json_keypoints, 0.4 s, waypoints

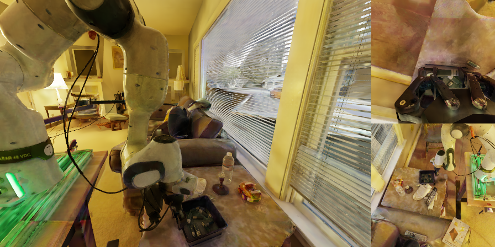R 444 -78 80, 13 2 -99, -22 97 -1, 50. Camera 357 -489 587, 24 93 -28, 97 -25 2
{"arm": {"points": [428.1, -81.1, 198.8, 451.6, -112.6, 80.2, 435.8, -44.3, 79.6]}}

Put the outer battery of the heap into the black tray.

{"arm": {"points": [550.8, -53.9, 203.9, 559.2, -66.6, 83.9, 553.1, -37.8, 84.0]}}
